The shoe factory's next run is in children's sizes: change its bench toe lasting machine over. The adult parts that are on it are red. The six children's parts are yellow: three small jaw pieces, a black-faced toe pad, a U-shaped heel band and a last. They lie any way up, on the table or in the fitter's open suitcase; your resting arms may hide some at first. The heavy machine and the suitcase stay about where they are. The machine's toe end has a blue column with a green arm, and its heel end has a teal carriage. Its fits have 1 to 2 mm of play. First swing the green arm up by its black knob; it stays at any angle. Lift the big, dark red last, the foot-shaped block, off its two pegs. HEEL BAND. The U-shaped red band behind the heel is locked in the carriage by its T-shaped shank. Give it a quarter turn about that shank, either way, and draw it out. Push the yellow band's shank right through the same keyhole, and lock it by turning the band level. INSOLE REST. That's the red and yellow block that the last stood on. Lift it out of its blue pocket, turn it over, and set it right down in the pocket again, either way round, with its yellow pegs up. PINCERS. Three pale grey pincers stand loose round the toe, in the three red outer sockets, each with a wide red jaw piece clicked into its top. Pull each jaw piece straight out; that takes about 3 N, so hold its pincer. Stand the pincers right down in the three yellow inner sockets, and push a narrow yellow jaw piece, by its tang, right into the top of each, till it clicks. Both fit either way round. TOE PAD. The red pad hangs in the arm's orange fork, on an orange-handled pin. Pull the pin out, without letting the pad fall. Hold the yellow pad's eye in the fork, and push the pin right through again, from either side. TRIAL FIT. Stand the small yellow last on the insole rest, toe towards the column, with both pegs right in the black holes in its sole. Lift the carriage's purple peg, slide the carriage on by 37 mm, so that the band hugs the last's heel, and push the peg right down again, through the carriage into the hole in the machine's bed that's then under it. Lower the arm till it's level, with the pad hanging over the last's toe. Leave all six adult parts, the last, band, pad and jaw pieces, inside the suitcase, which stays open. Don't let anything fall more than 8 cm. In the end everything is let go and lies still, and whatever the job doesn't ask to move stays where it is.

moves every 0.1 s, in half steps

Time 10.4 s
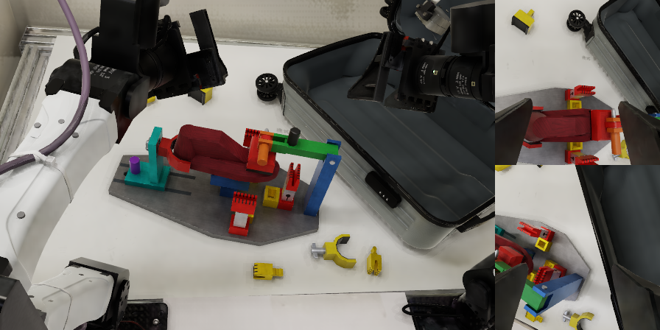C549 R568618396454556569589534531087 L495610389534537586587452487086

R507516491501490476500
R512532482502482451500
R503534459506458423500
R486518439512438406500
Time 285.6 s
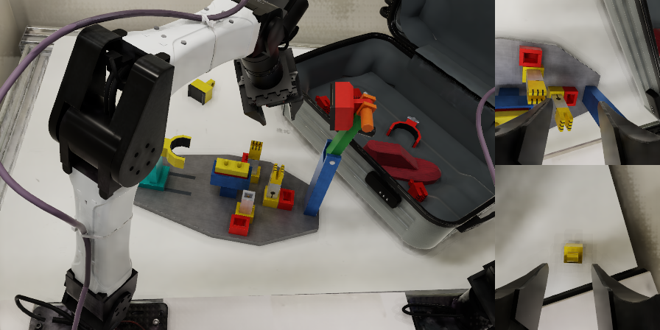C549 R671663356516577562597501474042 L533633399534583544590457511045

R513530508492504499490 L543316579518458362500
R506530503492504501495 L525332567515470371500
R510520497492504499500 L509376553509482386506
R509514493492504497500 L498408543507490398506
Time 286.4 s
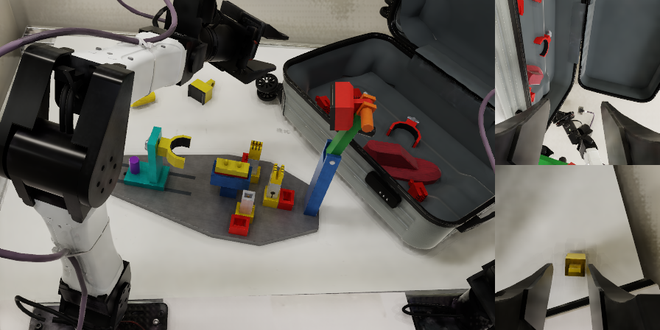C549 R671666358515577562597502475035 L528615417568533565516406531051

R507506489494504499500 L514522563491488465500
R505504491494504499500 L526524571492486473500
R503502496498502500465 L531522569493486481500
R502500498498502500465 L535512566496488486500
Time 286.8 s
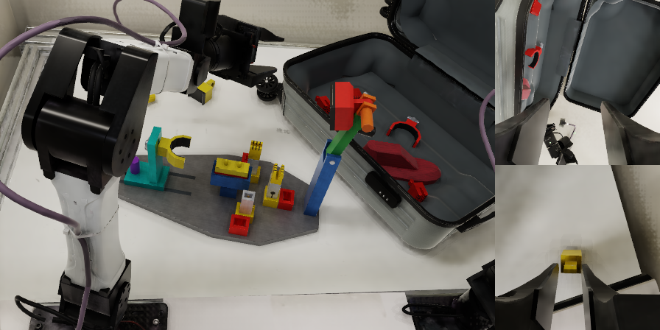C549 R672667357516579559596501473018 L529623426566532568503408540051

R500500500500500500477 L537492552503494492500
R500498500500500500489 L535482540505498493500
R492474497500500502489 L525482525505500495500
R483448496499500504489 L516486516505500495500
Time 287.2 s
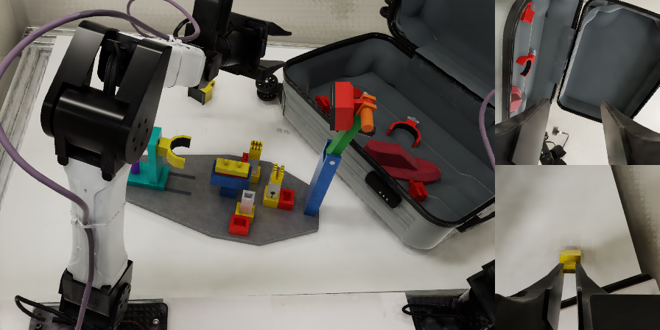C549 R671667357515579559596502473012 L533623431565531570501409541051

R479424495499500506490 L513490508505502495500
R484402498501500504490 L511492507504502497500
R482384515509500505490 L511492507506504497500
R471378528517498510490 L511494507504504497500
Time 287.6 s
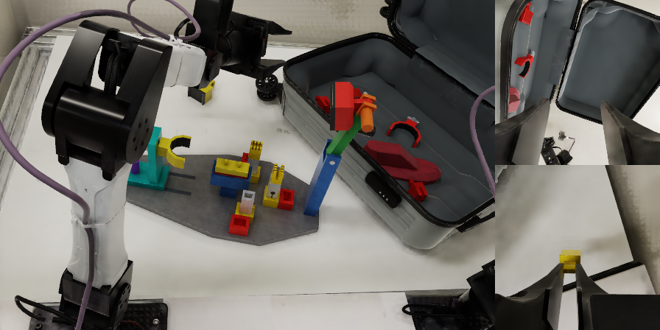C549 R671655357516579559596502472012 L533623432564531570500408540051

R455370554526496513490 L511492505504504497500
R442362580536494513490 L510492501
R428360610545488516490 L508490497
R420360628553484519490 L504492497
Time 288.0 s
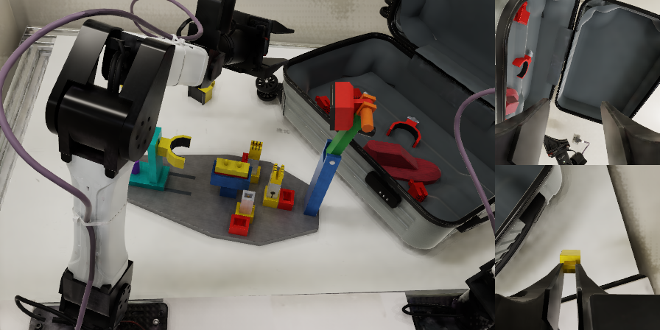C549 R666640365512574567597507475012 L534622432565530570500408539051

R407380635551480532490 L502496498
R397396637546478542490
R384406632541476551490
R380408629538476556490
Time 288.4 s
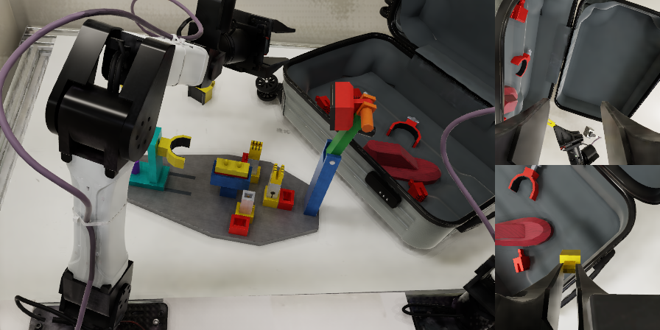C549 R649628386489560579595530491012 L535622432566529569500408539051

R373414624530476561490
R367416620524476563490
R362420615515476569490
R359424611509478569490
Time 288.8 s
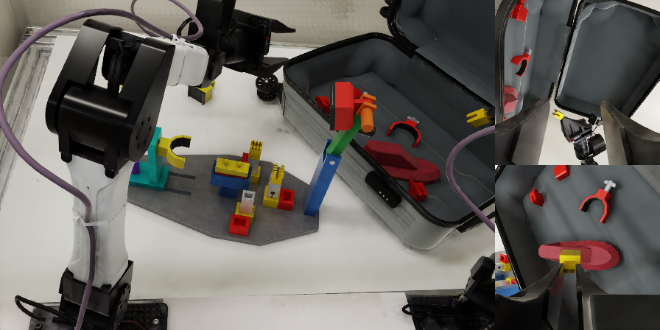C549 R627624403462550578581558503012 L535622432566529569500408539051

R359428607503480570490
R357430606497482571490
R354434604491486570490
R354436604487488570490
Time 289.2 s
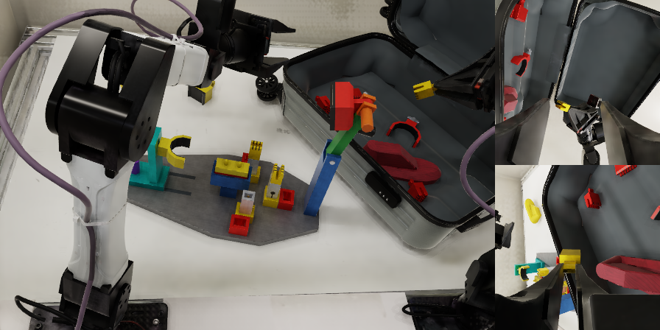C549 R607624415443542570561579502012 L535622432566529569500408539051

R359442607485496569490
R363448611481502567490
R363452607476504566490
R360450603474506566490
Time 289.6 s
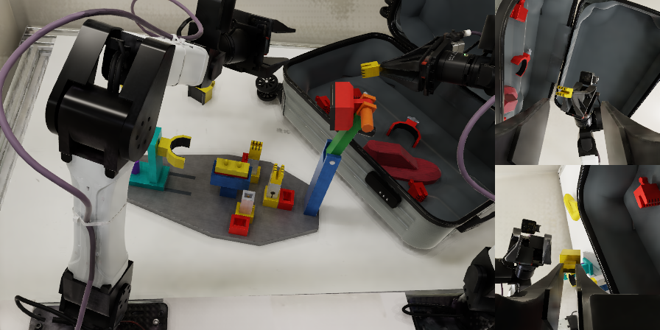C549 R581627430428534560530594483012 L535622432566529569500408539051

R358450587474504564490
R354452574474500564490
R369452549479496553490
R383452532485492542490
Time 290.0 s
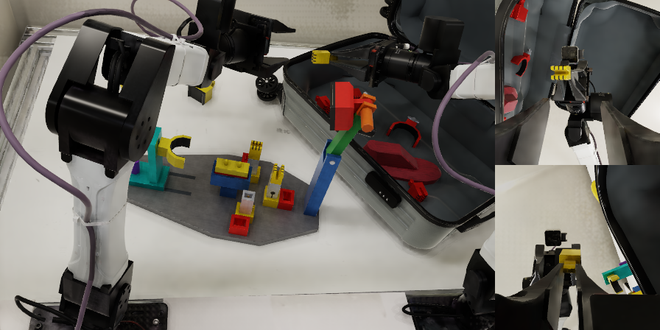C549 R559631438419527552506592462012 L535622432566529569500408539051

R415452513496492529490
R440452506504494518490
R469452506509498511490
R485456512513500506490
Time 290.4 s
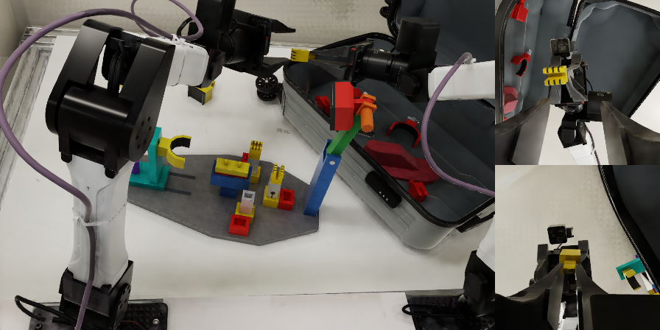C549 R550631437415524547501590456012 L535622432566529569500408539051

R492458515515500506490
R494458515517500504490
R494458515517500504490
R494458515517500504490
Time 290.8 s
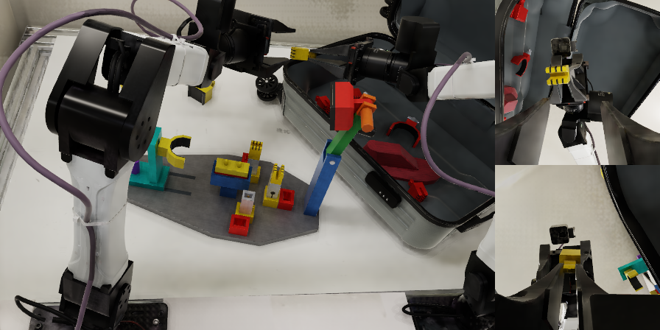C549 R549630437415523548500590456012 L535622432566529569500408539051

R496462513515500504490
R497476506510500503490
R498492500
hold
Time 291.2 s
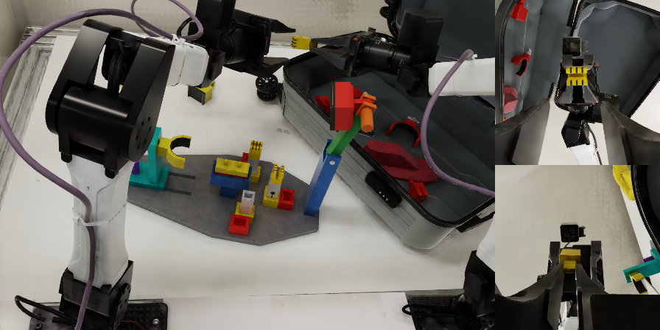C549 R549625439415518549498593462012 L535622432566529569500408539051

hold
R498504498
R498504498
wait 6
L510500503499506496500
L521500505497512492500
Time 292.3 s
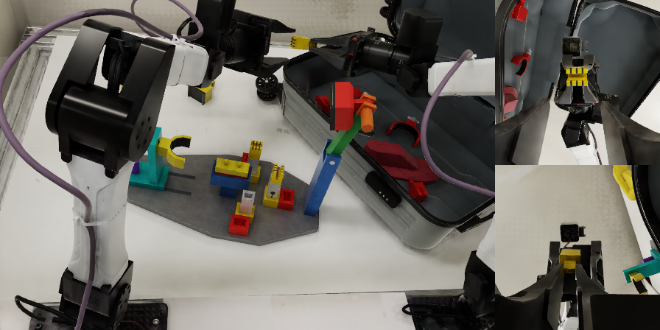C549 R549625439415518549498593463012 L535622432566529569500408539051

L525506523499508494500
L527508539499502496500
L527508537502498498492
L530502530504500497492
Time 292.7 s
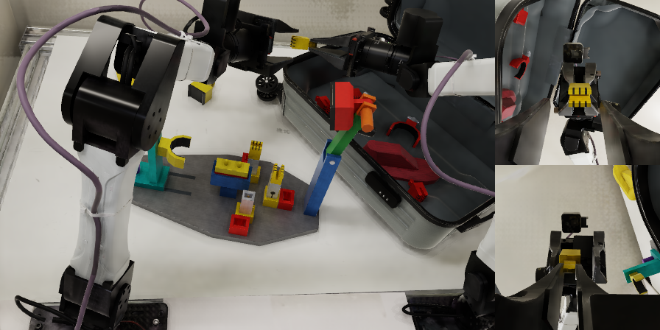C549 R549625439415518549498593463012 L538625437568530567499409541047

L524498517504500499494
L516492512
L507490509
L505490507
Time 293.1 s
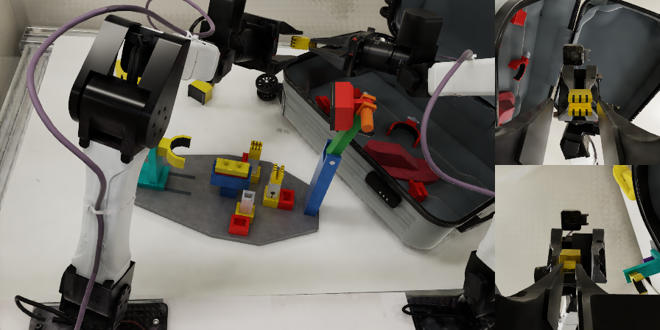C549 R549625439415518549498593462012 L540625438568529567499409541044

L505492507
L505494505
L505494505
L504498503
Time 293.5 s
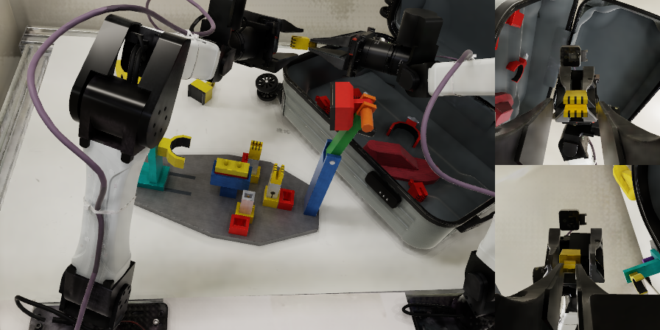C549 R549625439415518549498593462012 L540624439568529568499408540044

L504498501502500500460
L502498500502500500460
L500498500502500500468
L500498500502500500478
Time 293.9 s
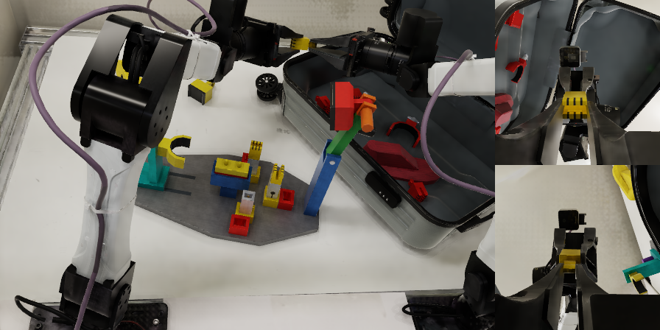C549 R549625439415519549499593462012 L540624439568529568499408540022

L500498500502500500478
L500498500502500500478
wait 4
R502500500500500500517
R502500500500500500517
R520500485498500500516
R540498468
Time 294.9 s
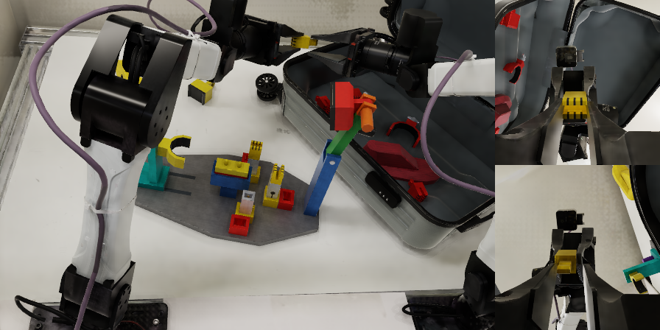C549 R549626439415519549498592461028 L541624439568527568499408539022

R563494455 L499506496
R576478446502496500500
R563468459504496499500 L478522483497492521490
R543466474508494499500 L459552465491486541490
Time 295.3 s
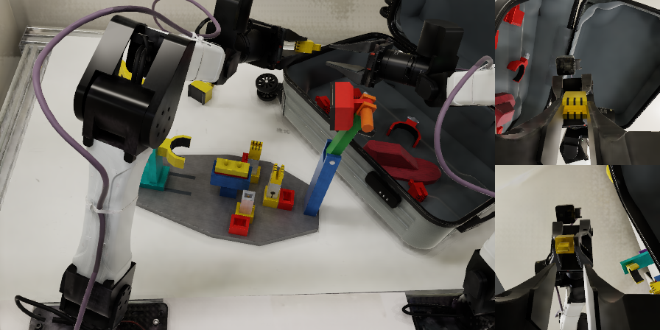C549 R559626435416521551497591458028 L542626438567530568501408539022

R518470482510494499500 L444566429489484570490
R506476481508492499500 L432562398487484588490
R504476483508494499500 L425546363492494606490
R504476485510494499500 L420544335491504618490
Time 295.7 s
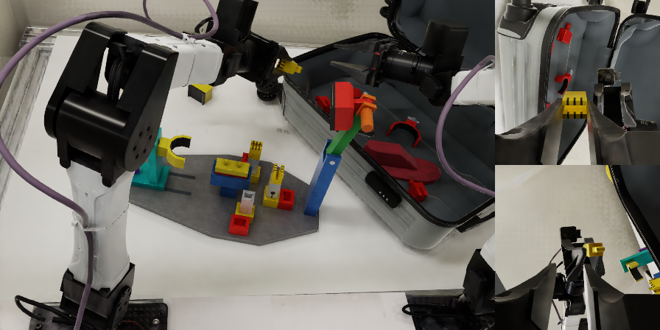C549 R560626434416521550497590457028 L534630426547551572530414541022

R504474485510494499500 L415550317490518622490
R504474485510494499500 L410560310488526627490
R502476488510496501500 L408564310488538625490
R503480490508496501500 L409560312488546625490
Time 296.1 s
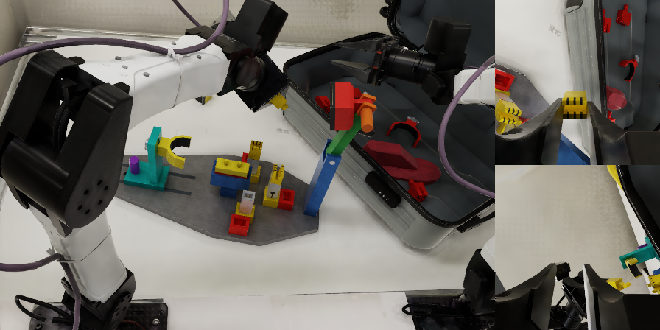C549 R560624432415520549498592460028 L529630401526567570572439532022

R503490496 L414550322492556620490
L415540330495562616490
R503504504 L426534354499560599490
R503504504 L435532375501554585490
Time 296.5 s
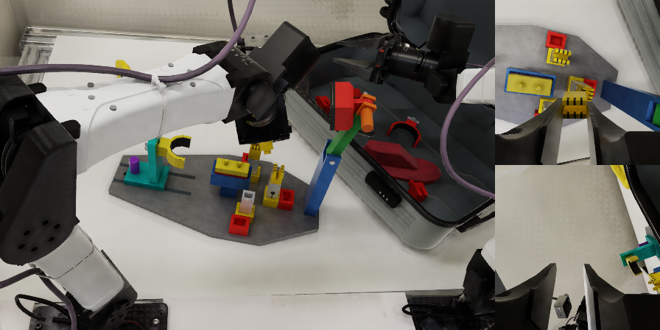C549 R560622432414519548499592462028 L525632378516573566597476504022

R501504504 L448532410502542564490
R500504502 L461532431503532550490
R500504502 L475542461500518534490
R500506502 L485550482499508522490
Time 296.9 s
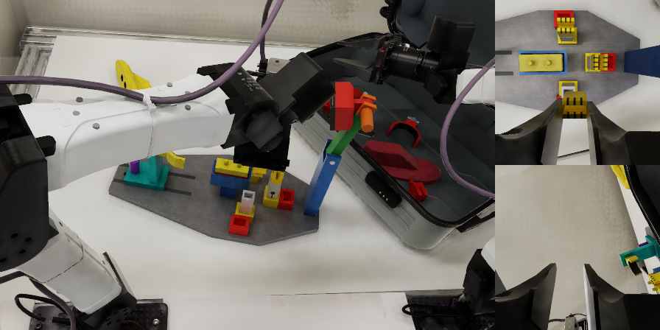C549 R560622432414518548499593462028 L524635369515574566599492487022

R501504504 L485554494496500517490
R501504504 L488552498498498512490
R500504502 L485548496496498513490
R500504502 L483546492496498513490
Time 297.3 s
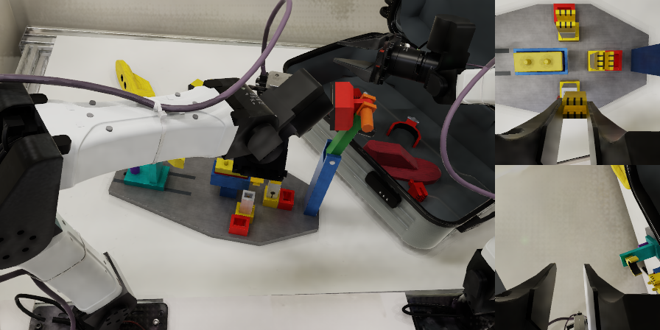C549 R560622432414518548499593463028 L524640369513574566599494487022

R500504502 L483534492496498513490
R500504502 L483526492496498513490
R500504502 L483522492496498513490
R500504502 L481520492495498511490
